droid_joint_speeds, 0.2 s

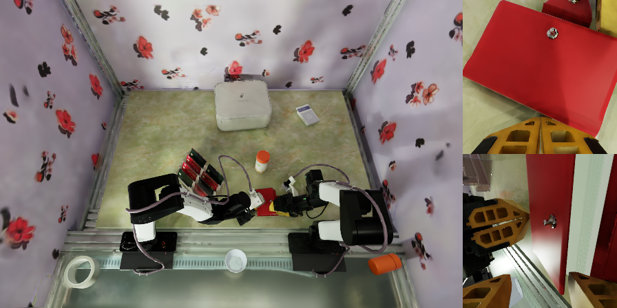R joints 2 76 17 -35 -57 -4, 116 -160 40, -7 84 -54, 2 -54 -84, 40. L joints -75 104 37 24 -7 -7, 134 -81 13, 32 -65 -69, -90 -45 0, 0. Camera -182 1 977, 50 1 -87, 1 -100 0

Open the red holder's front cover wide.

[-0.01, 0.02, 0.03, -0.05, 0.01, -0.03, 0.57, 0.01, 0.00, 0.01, 0.00, 0.00, 0.00, 1.00]
